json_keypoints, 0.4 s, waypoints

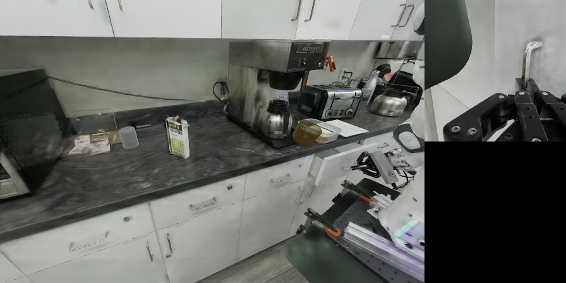R 351 244 76, 11 67 -73, 13 72 68, 8. Camera -636 45 619, 47 74 -48, 84 -54 -1
{"arm": {"points": [337.8, 163.5, 163.9, 349.5, 234.1, 66.6, 353.2, 254.4, 85.8]}}

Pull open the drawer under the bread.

{"arm": {"points": [328.4, 87.9, 160.8, 340.9, 161.4, 66.3, 343.4, 176.0, 80.1]}}
